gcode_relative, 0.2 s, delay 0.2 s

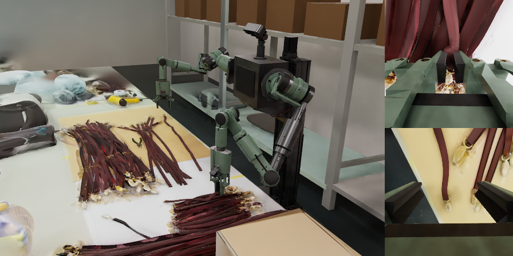R 269 -768 94, 1 1 -100, 97 -23 0, 74. L 341 392 58, 0 0 -100, 42 -91 0, 10. Camera 931 1680 864, -32 -88 -34, -94 34 0

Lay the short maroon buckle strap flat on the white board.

T1 G91 G1 X0.0 Y0.0 Z0.0 A0.0 B0.0 C0.0 S75.3
T2 G91 G1 X-3.1 Y0.3 Z16.1 A-0.2 B0.3 C0.0 S0.0
